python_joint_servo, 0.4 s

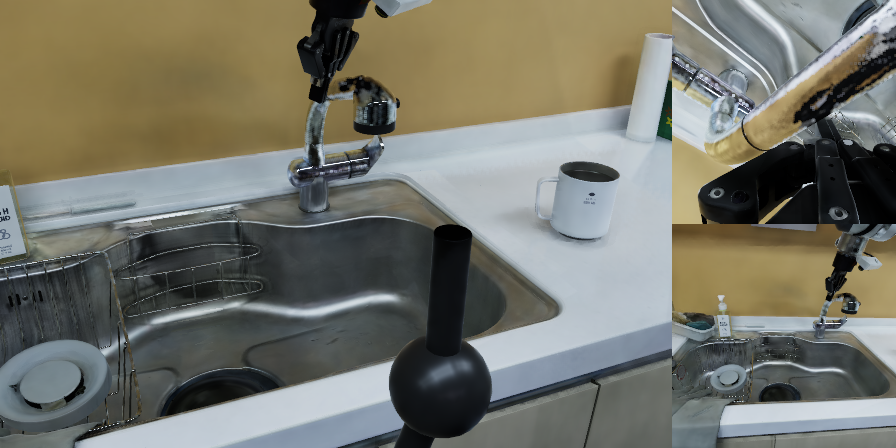R joints 7 28 -2 -77 11 118 -38, 751 102 515, 19 15 -97, -62 78 0, 0. Camera -45 417 742, 82 -35 -45, -39 -92 0
arm.servo_j([0.124, 0.488, -0.040, -1.337, 0.188, 2.053, -0.665])
arm.gripper.move(0.000)

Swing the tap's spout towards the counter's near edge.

arm.servo_j([0.141, 0.465, -0.033, -1.359, 0.191, 2.057, -0.665])
